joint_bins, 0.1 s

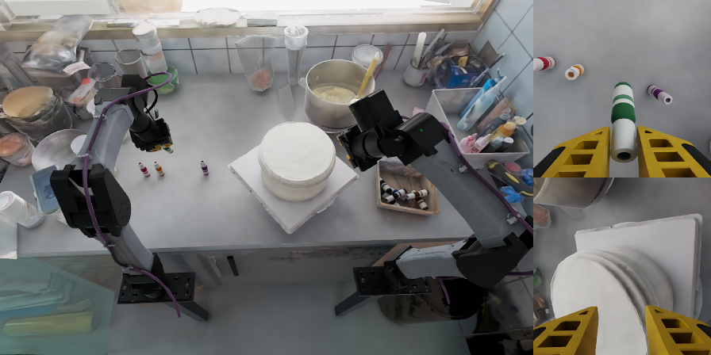R joints 34 75 88 -70 11 91, 270 -190 285, 55 14 -82, -70 -46 -55, 31. L joints 0 100 96 -72 6 -19, 372 326 187, 24 -10 -97, 30 -94 17, 15. Camera -176 32 882, 52 -2 -85, -3 -100 0

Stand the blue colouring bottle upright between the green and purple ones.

104 129 125 124 122 108 82 128 140 133 130 127 137 0
